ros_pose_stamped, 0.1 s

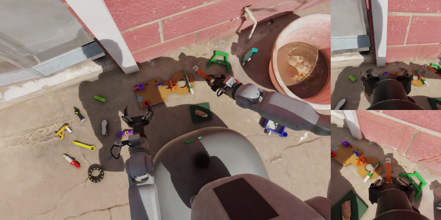R 464 -183 84, 55 24 -80, 50 -86 8, 21. L 426 197 235, 81 -14 -57, -14 -99 4, 93. Camera 312 99 1142, 5 -2 -100, -32 -95 0
right_pose: {position: {x: 0.4637, y: -0.1827, z: 0.0839}, orientation: {x: -0.913, y: -0.260, z: -0.311, w: 0.043}}
right_gripper: {position: 0.0205}
left_pose: {position: {x: 0.4259, y: 0.1973, z: 0.2349}, orientation: {x: 0.884, y: -0.053, z: 0.461, w: 0.053}}
left_gripper: {position: 0.0930}

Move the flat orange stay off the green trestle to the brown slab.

right_pose: {position: {x: 0.4591, y: -0.1737, z: 0.0920}, orientation: {x: -0.879, y: -0.333, z: -0.337, w: 0.045}}
right_gripper: {position: 0.0000}
left_pose: {position: {x: 0.4229, y: 0.1876, z: 0.2372}, orientation: {x: 0.885, y: -0.044, z: 0.459, w: 0.061}}
left_gripper: {position: 0.0885}
